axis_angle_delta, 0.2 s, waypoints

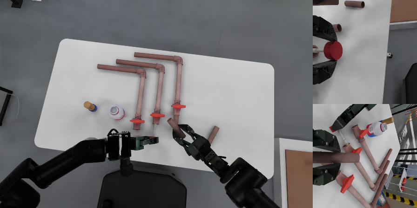R 437 -126 112, 53 63 -57, 76 -64 0, 25. L 383 -28 31, 23 -57 -79, -4 81 -59, 42. Camera 358 -42 964, 20 3 -98, 14 -99 0

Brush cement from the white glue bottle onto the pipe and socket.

right position: 0.0 0.0 0.0; gripper: 0.0
left position: -0.2 -0.8 0.0; rotation: -0.20 -0.92 -0.33 0.3; gripper: 0.0
